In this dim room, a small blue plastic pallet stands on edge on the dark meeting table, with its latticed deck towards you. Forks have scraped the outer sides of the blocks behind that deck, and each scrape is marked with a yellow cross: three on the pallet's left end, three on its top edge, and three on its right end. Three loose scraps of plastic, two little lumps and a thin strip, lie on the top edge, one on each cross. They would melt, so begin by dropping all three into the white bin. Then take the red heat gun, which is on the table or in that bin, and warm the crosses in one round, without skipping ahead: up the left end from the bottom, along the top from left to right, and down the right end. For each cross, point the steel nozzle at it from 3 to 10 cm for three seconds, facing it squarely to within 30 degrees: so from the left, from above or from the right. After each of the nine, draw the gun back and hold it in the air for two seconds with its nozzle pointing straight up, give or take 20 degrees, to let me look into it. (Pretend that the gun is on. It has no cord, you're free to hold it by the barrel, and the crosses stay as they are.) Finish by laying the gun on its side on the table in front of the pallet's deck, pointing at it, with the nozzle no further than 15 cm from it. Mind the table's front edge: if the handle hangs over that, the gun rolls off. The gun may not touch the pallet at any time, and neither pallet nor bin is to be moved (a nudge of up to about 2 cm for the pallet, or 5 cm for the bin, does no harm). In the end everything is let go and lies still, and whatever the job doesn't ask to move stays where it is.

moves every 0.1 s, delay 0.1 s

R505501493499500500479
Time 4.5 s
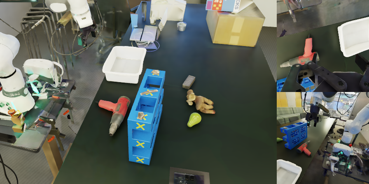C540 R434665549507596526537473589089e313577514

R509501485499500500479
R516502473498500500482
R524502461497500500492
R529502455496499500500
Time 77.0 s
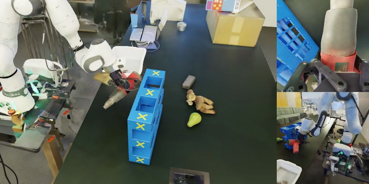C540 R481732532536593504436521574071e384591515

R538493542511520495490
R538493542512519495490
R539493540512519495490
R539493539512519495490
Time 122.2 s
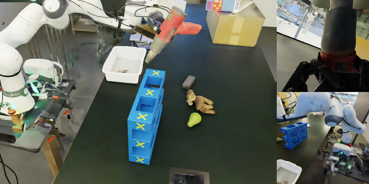C540 R530629505523503403582554521071e396624553

R506491501485500550490
R506492503483499560490
R506491502481499567490
R506491500481499570490
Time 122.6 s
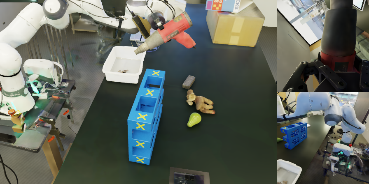C540 R530629504522502403542590512071e397624551

R506491499480500571490
R506491498480500571490
R506491498480500571490
R506491498480500572490
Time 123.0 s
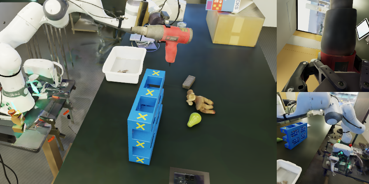C540 R531629505522502402468595495071e397623550

R506491498480500572490
R506491498481500572490
R506491498484500558490
R505491498487500544490
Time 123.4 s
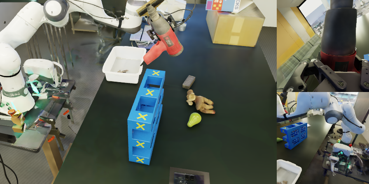C540 R531629505522502402413546482071e398622548

R505491497491500525490
R505492497494500512490
R505492497495500504490
R505493497496500501490
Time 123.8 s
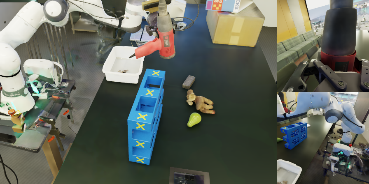C540 R531629505522502402404518479071e398621548

R505493497496500500490
R505493497497500499490
R505494497
R504496498
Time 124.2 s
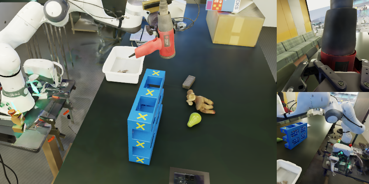C540 R531628505522500402404516478071e398622547

R503498500
R502500502
R501501503
R501502503
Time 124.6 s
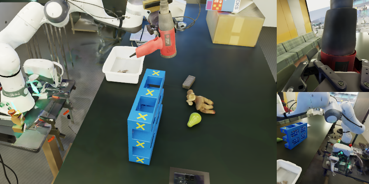C540 R532627504522500402404517479071e399622546

R500502501
R500501500
hold
R500498499
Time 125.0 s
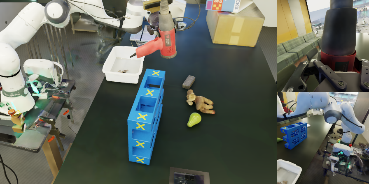C540 R532628505522499402404517478071e399623547

R500498499
R500498499
hold
hold
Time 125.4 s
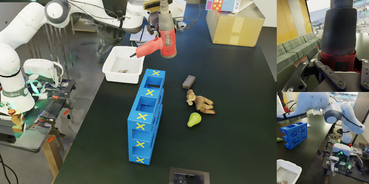C540 R532627504522499402404517478071e399623547

hold
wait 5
R500501500502500492490
R500501500504500484490
R500501500508499465490
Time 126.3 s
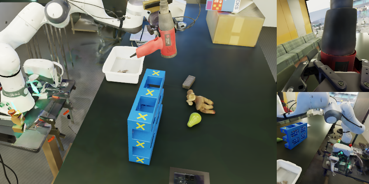C540 R532627504522499402404520479071e399623547

R500501501512499449490
R500502501515499439490
R500504502516498436490
R501505503517498434490
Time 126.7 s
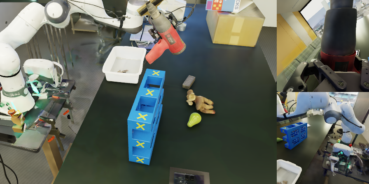C540 R532626504521498402424563482071e399623547

R501505503517498433490
R502505502517497433490
R503504502517497433490
R503504501517497433490
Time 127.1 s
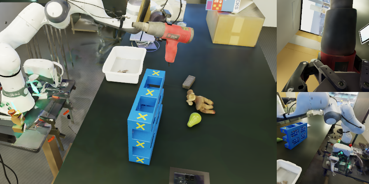C540 R531626504521498402481598493071e399624548

R502505501518497433490
R502505501516497439490
R501505501514498446490
R499508493512500456490
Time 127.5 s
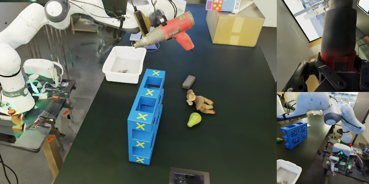C540 R532625504522497403543590507071e399624549

R497511485511502463490
R493515473509504468490
R490518464509506470490
R488521456508508471490
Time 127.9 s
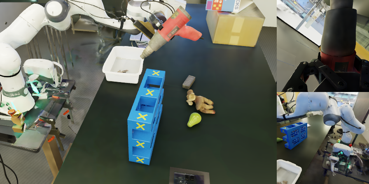C540 R531626501519497402573567513071e399625549

R487522453508509471490
R486521454507509472490
R485520458506509474490
R487517468505508479490
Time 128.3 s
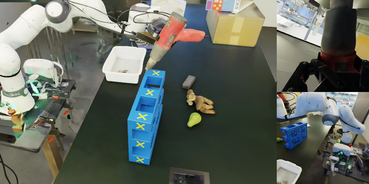C540 R528631488511499401589544510071e401626546

R487515474504507484490
R488513479504506487490
R488512481503506489490
R489511482503505490490
